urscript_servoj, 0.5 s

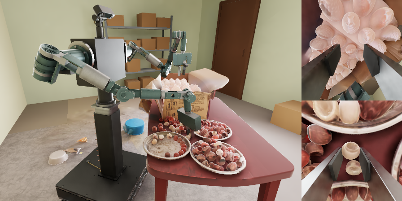R joints -35 108 62 -28 18 73 -22, 592 5 29, 14 16 -98, 78 -63 0, 29. L joints -141 -72 121 -111 -58 138 -23, 450 374 327, 0 0 -100, -58 -82 0, 40. Camera 672 -925 578, -32 88 -34, 94 34 0
servoj([-0.6080, 1.8842, 1.0859, -0.4969, 0.3060, 1.2815, -0.3920]) # right
rq_move(163) # right
servoj([-2.4694, -1.2526, 2.1043, -1.9346, -1.0196, 2.4145, -0.3955]) # left
rq_move(127) # left

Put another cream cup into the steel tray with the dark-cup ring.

servoj([-0.6847, 1.7682, 1.0138, -0.9388, 0.3686, 1.5883, -0.2604]) # right
rq_move(173) # right
